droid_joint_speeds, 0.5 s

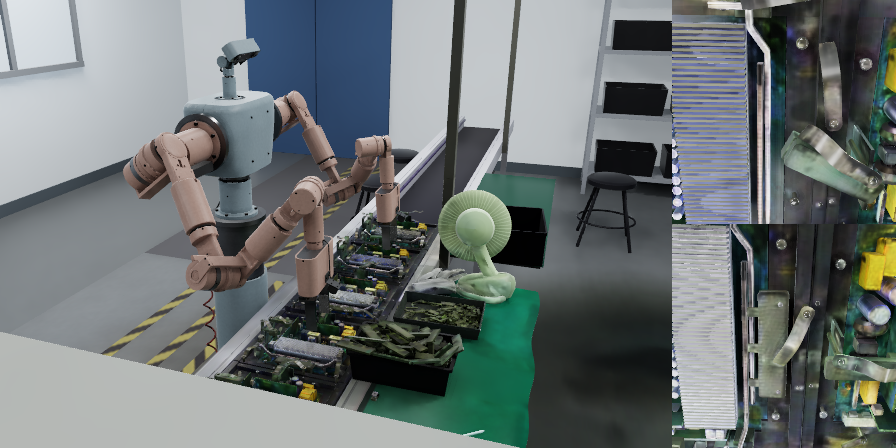R joints -52 66 89 -103 32 137 8, 435 -403 154, 3 1 -100, 4 -100 -1, 82. L joints -122 -99 131 -103 -16 128 -52, 442 226 118, 8 -1 -100, 2 -100 2, 82. Camera 946 -1677 893, -32 88 -34, 94 34 0

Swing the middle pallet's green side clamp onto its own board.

[0.00, 0.00, 0.00, 0.00, 0.00, 0.00, 0.00, 0.00, 0.02, 0.05, 0.24, 0.00, -0.23, -0.05, -0.32, 0.00]
